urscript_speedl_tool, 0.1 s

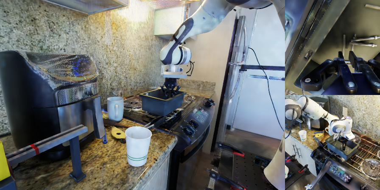R 191 249 895, 1 100 -2, -100 1 7, 16. Camera 319, 1 25 97, 100 -3 0

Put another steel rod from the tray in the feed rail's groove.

speedl(in_tool([-0.001, 0.001, 0.037, 0.00, 0.00, 0.00]), a=5)
rq_move(207)
